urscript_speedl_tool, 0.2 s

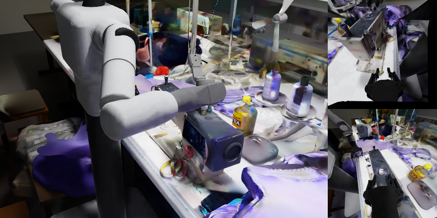R 90 528 1072, -15 47 87, 99 0 17, 44. L -132 654 1292, 56 52 -65, -76 2 -65, 31. Camera 795, 0 48 88, 100 0 0

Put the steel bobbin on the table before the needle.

speedl(in_tool([-0.004, 0.002, -0.005, 0.00, 0.00, 0.00]), a=5) # right
rq_move(100) # right
speedl(in_tool([-0.107, 0.086, 0.049, -0.33, -0.42, 0.12]), a=5) # left
rq_move(156) # left
